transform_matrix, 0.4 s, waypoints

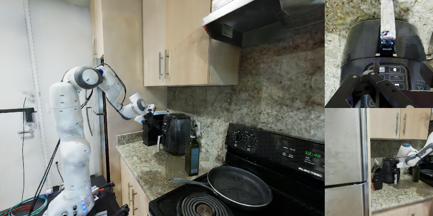R 596 145 235, 57 -10 -82, 16 99 -1, 64. Camera -43 -743 558, 61 78 -14, 79 -62 0
matrix: -0.808 0.160 0.567 0.596 0.124 0.987 -0.101 0.145 -0.576 -0.011 -0.817 0.235; gripper: 0.064

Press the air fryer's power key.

matrix: -0.809 0.155 0.566 0.626 0.126 0.988 -0.091 0.144 -0.574 -0.002 -0.819 0.209; gripper: 0.002
